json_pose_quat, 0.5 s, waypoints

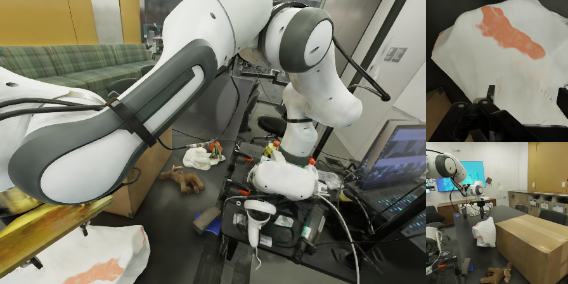R 494 545 261, -1 -1 -100, 30 95 -1, 74. Camera 205 647 678, 16 -83 -53, -95 -28 16
{"arm": {"position": [0.494, 0.545, 0.261], "rotation": [0.005, -0.154, -0.988, 0.005], "gripper": 0.074}}

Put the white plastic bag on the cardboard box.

{"arm": {"position": [0.490, 0.544, 0.207], "rotation": [0.002, -0.145, -0.989, 0.001], "gripper": 0.070}}
